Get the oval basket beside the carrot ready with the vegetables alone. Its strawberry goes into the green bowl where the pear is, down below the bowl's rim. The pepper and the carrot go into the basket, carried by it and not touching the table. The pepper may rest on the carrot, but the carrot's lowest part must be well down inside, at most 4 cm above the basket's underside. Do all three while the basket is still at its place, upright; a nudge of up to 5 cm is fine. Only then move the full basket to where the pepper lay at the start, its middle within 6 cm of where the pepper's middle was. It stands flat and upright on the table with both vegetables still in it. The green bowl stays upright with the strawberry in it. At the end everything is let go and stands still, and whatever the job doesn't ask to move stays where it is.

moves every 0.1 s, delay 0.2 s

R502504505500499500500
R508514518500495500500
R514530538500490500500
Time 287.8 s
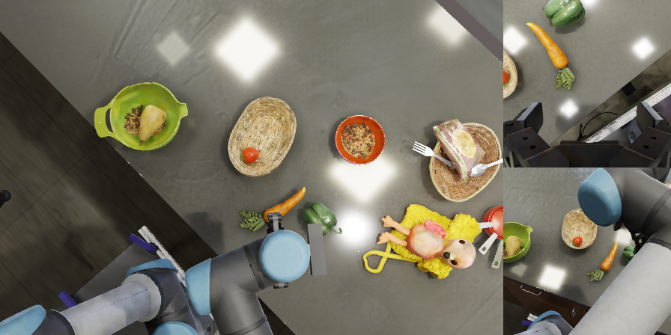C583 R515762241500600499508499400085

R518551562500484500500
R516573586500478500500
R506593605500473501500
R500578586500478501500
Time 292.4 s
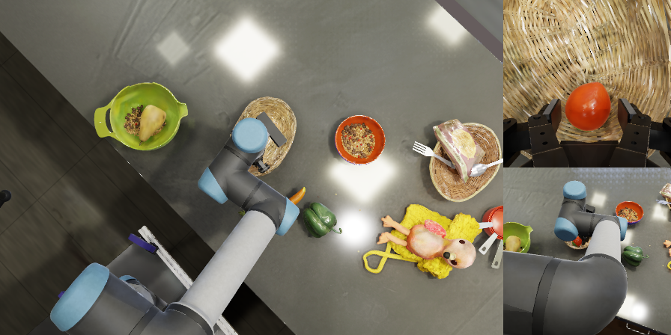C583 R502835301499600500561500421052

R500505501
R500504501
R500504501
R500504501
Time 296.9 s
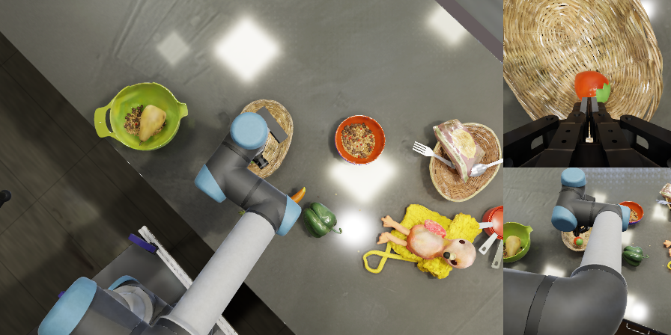C583 R501822302500600500561500421001

R500500500500492500540
R501500500500484500540
R501500500500476500540
R502500500500471500540
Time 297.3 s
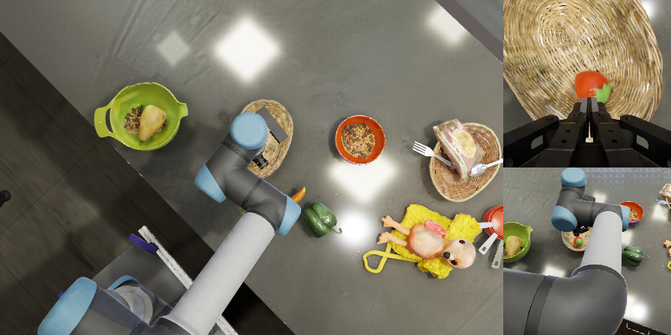C583 R501822302500600500562500422001

R502499500500469500540
R502499500500468500533
R502499500500467500519
R502499500500467500514
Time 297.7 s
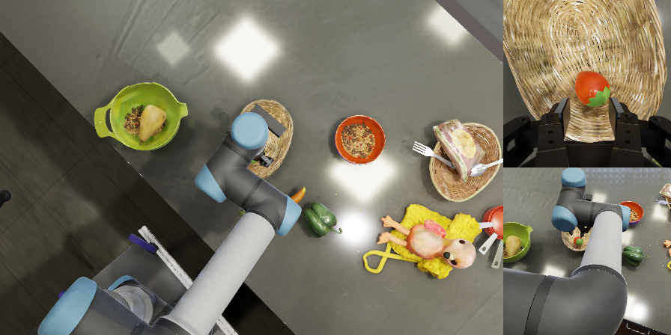C583 R502822302500600500578500438039

R502499499500467500512
R502499499500467500500
R502499499500468500500
R502499500500470500500
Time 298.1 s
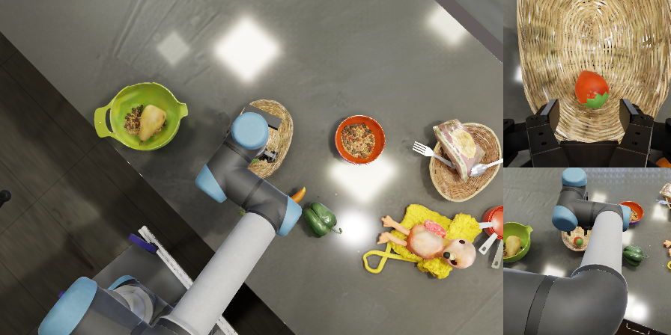C583 R502822302500600500592500461055

R502500500500478500500
R501500500500485500500
R501500500500492500500
R501500500500496500500
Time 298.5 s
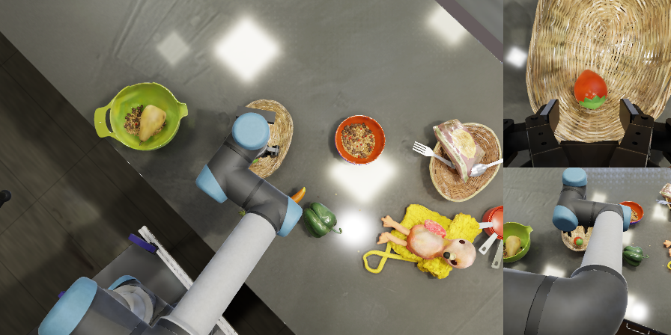C583 R503822301500600500599500485056

hold
hold
hold
hold
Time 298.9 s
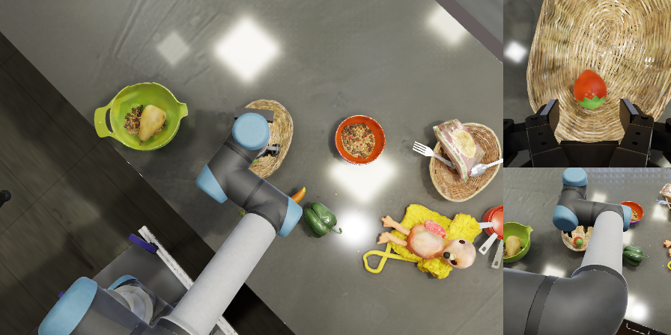C583 R503822301500600500599500490056

R500506501500500500494
R500512501500500500494
R500518501500500500494
R499522500
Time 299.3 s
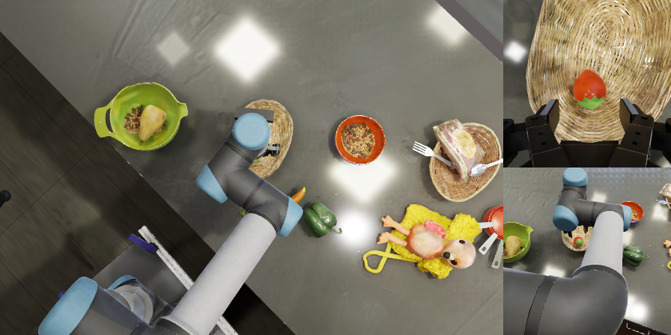C583 R503822302500600500600500490056

R499519499
R499519499
R499519499
R499519499
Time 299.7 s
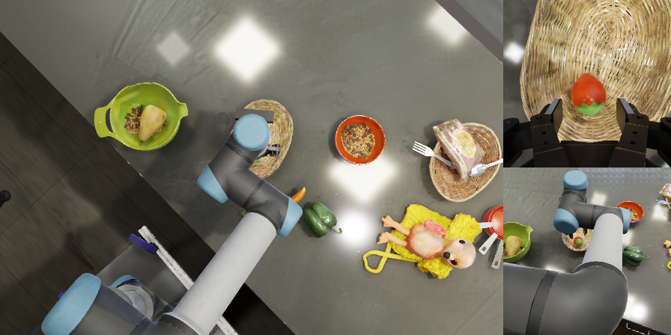C583 R503825302500600501600500490050

R498519499
R498518499
R498517499
R498516499
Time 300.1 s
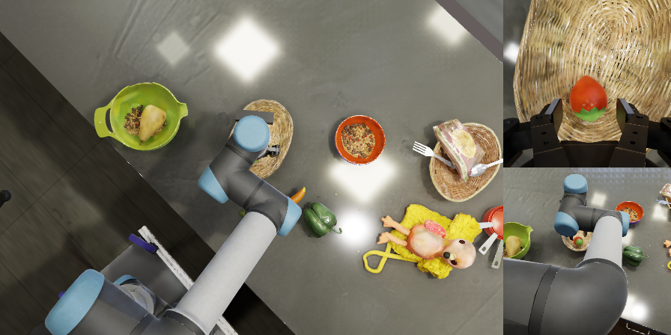C583 R503829302500600501600500490050

R498515499
R498514499
R498513499
R498512499
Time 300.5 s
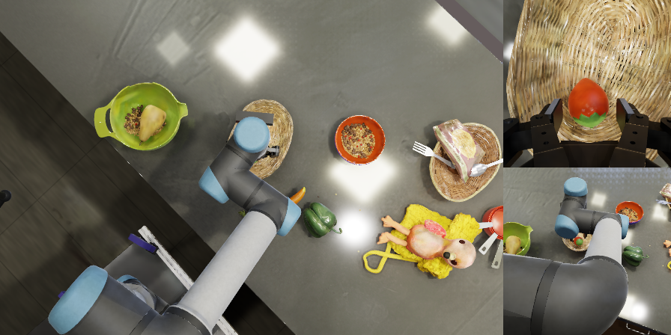C583 R503832302500600501600500490050

R498511499
R498511498
R498510498
R498509498
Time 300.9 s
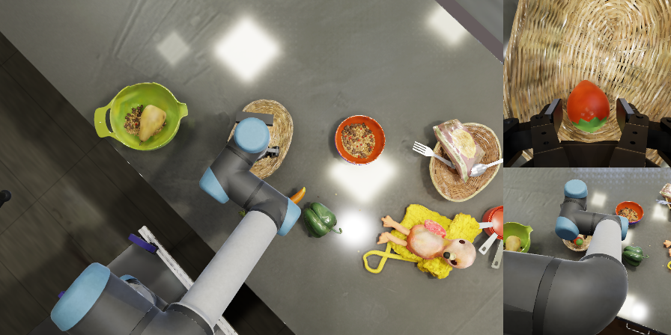C583 R503834302500600501600500490050

R498508499
R498508499
R498508499
R498508499
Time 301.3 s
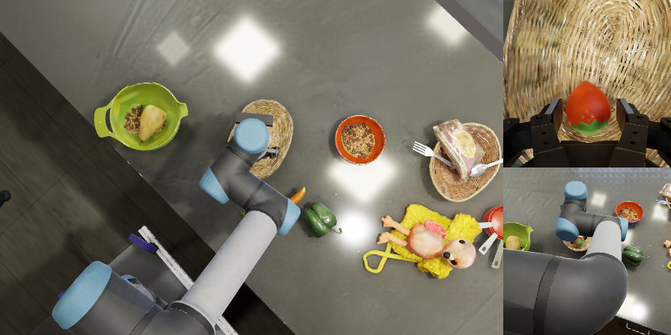C583 R503836302500600501600500490050

R498508498
R498508498
R498508498
R498508499
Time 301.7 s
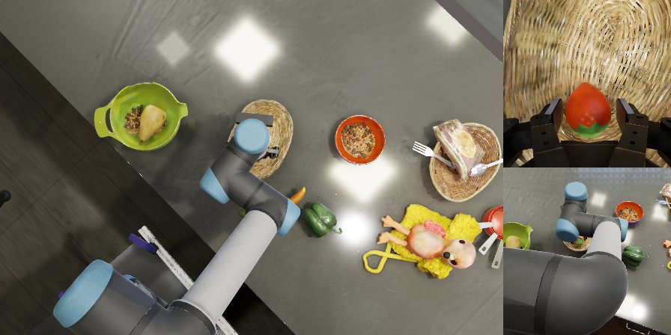C583 R503837302500600501600500490050

R498507499
R498506499
R498506499
R498504498499501500460
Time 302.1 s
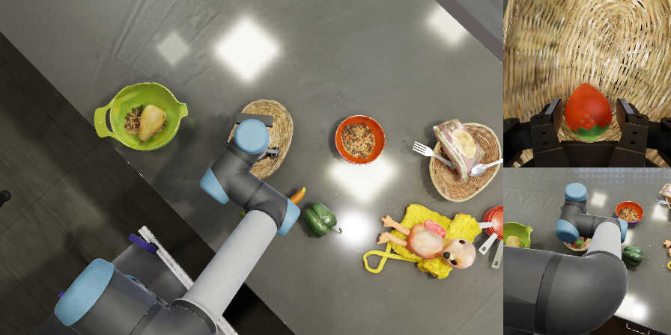C583 R503838302500600501600500490050

R498503499499501500460
R498502499499500500460
hold
R499500499500500500460
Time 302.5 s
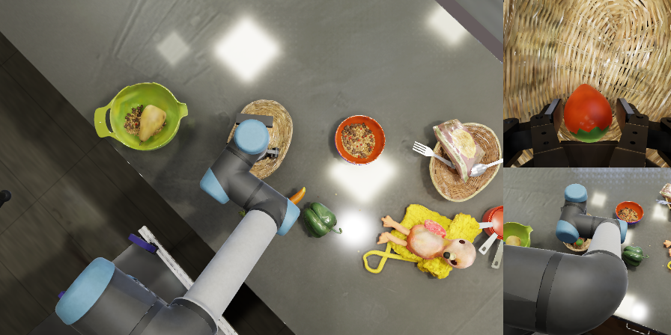C583 R503839302500600500599500490046

R500500499500500500463
R500500499500500501463
R500500499500500501464
R500494500
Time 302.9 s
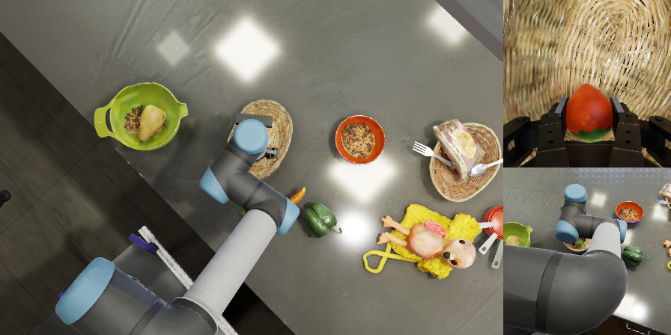C583 R503839302500600500599500490036

R500488499
R500482500
R501477500
R501474501
R502472501
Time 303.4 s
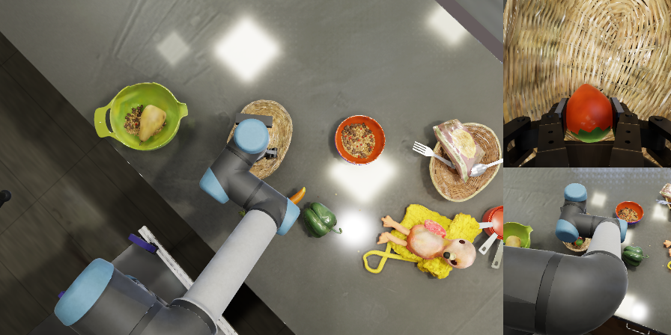C583 R502837301499600499599501490036

R502471501
R502470501
R502470501
R502470501
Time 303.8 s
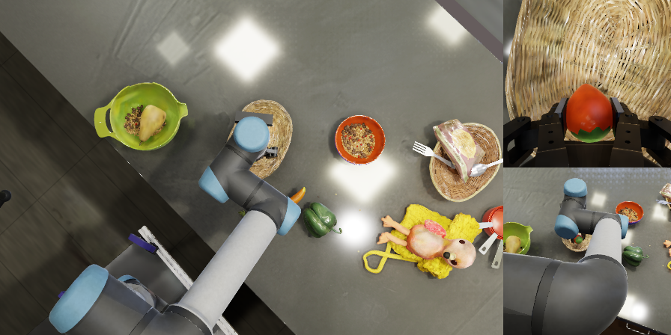C583 R502832301499600499599501490036

R502476501
R502482501
R502487502
R502491502
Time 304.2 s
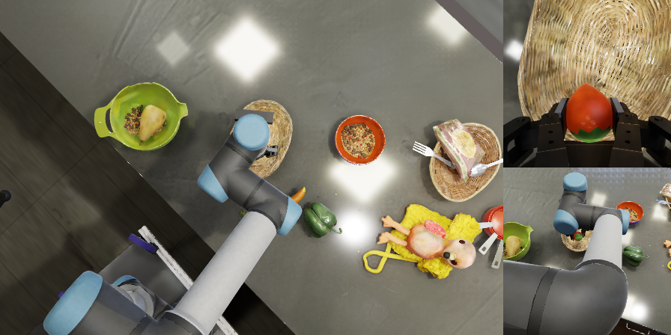C583 R502827301499600499599501490036

R502493501
R502496501
hold
hold
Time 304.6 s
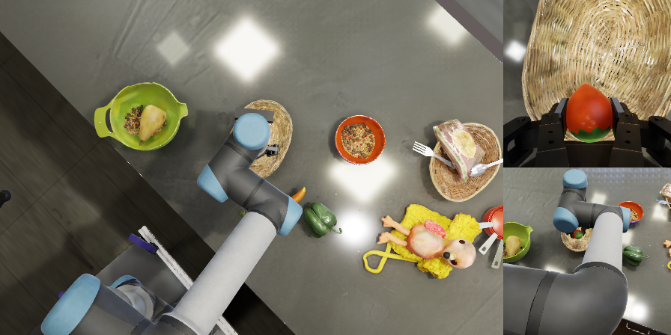C583 R503824302499600500599501490036

hold
R500502500
R499502500
R499502500
R499502500
R499502499
R499502499
R499502499
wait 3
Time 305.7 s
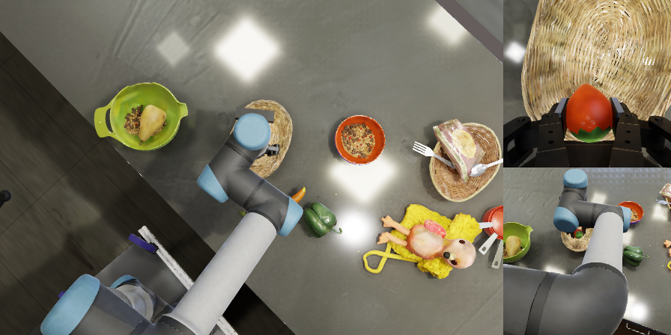C583 R503824302500600500599500490036

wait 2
R499499501
R496499503500502500490
R491498506500504500490
R484496510500507500490
R477494514500510499490
R469492517500513499490
R462491520500515499490
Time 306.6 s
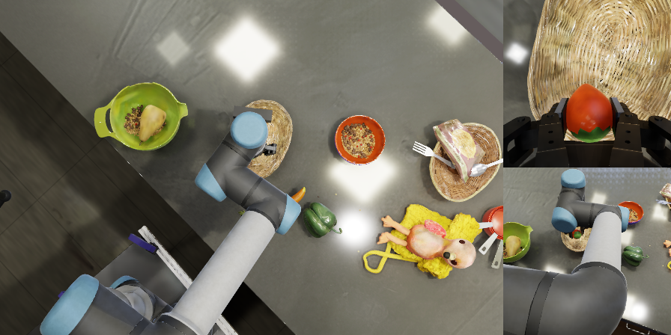C583 R501824303499600500599501487036

R456490522500518500490
R450489524500520500490
R444487524500522500490
R439486524500524500490
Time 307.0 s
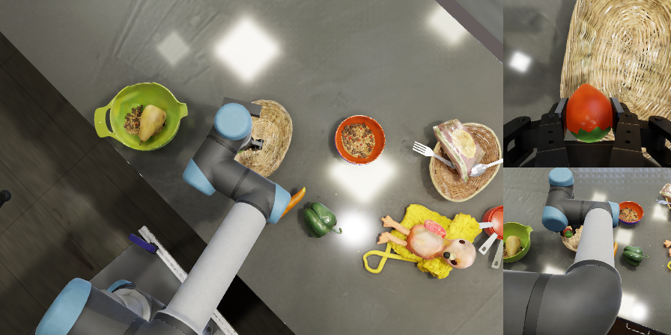C583 R492822307500600500597500475036

R434486524500525500490
R430485522500526500490
R427485520500527500490
R424485518500527500490
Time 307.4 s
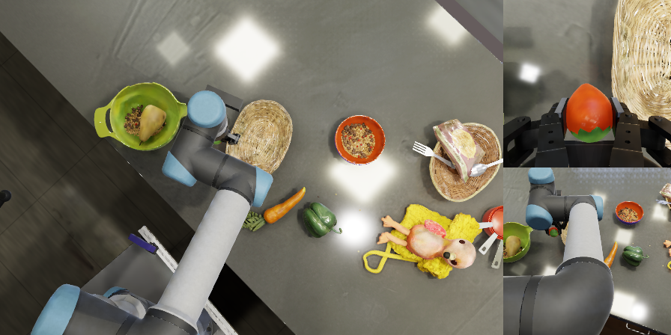C583 R478819313500600500590500457036

R423484515500527500490
R423484513500527500490
R423485510500526500490
R425485507500526500490
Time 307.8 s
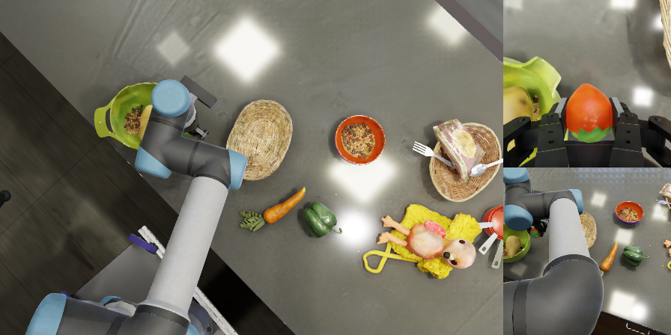C583 R460816317500600499578500438036

R428486504501525500490
R432486502501523500490
R437487500501521500490
R442488498500519500490
